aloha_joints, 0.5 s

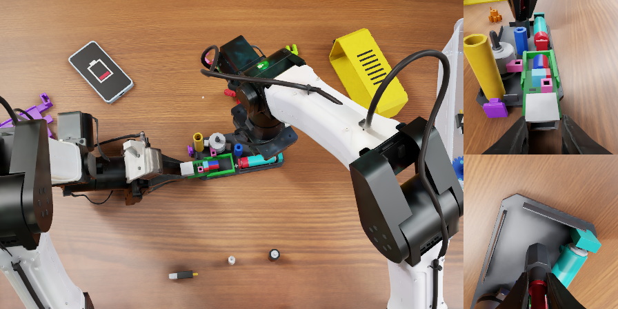R joints 34 120 88 -58 0 90, 324 -31 45, 0 0 -100, -84 -54 0, 12. L joints 4 116 39 -6 69 83, 281 115 19, 13 -93 -34, -99 -14 -1, 21. Camera 19 35 906, 31 -2 -95, -1 -100 1
[0.074, 2.026, 0.687, -0.105, 1.210, 1.451, 0.22, 0.593, 2.094, 1.531, -1.005, 0.005, 1.578, 0.12]

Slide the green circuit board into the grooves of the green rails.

[-0.033, 2.004, 0.626, 0.179, 1.171, 1.162, 0.00, 0.593, 2.094, 1.531, -1.005, 0.005, 1.579, 0.00]
